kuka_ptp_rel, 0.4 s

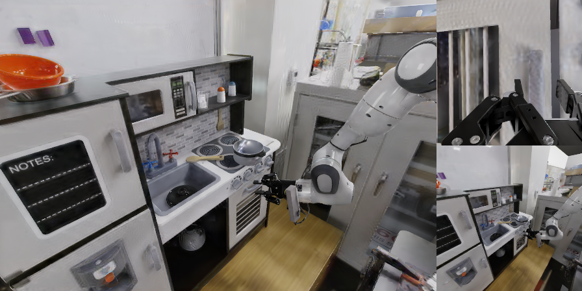R joints -48 60 21 -111 120 126 -84, 644 -127 135, 90 35 -25, 27 0 96, 45. Camera 221 451 732, 66 -58 -48, -67 -74 -4

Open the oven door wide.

PTP_REL {A1 -0.48, A2 0.17, A3 0.43, A4 0.03, A5 -0.25, A6 0.33, A7 -0.20}
GRIP(44.7)
